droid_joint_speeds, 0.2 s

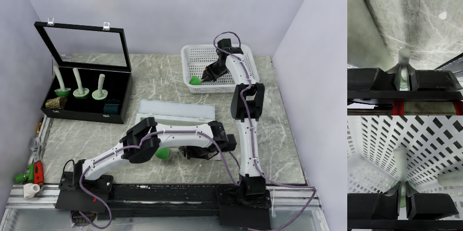R joints 10 153 141 -59 -12 63, 548 -142 40, 28 27 -92, -72 -58 -38, 8. L joints -74 143 123 -85 -15 10, 154 -54 48, 17 30 -94, -98 -4 -20, 11. Camera -191 -28 939, 50 2 -87, 8 -100 2

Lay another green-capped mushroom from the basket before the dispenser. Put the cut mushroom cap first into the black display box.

[0.00, -0.03, 0.35, -0.34, 0.00, 0.00, 0.96, 0.07, -0.39, -0.06, 0.06, -0.22, -0.11, 1.00]
